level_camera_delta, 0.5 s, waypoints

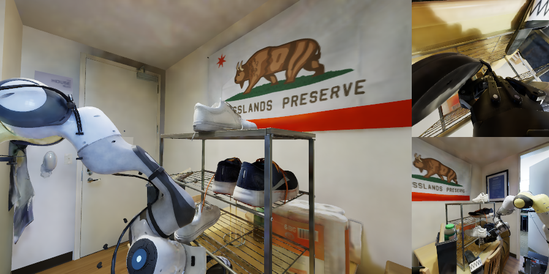R -19 438 603, 31 58 75, -67 -43 61, 6. Camera 594, 0 -3 100, 100 -2 0

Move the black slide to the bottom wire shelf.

R546538572527505478494
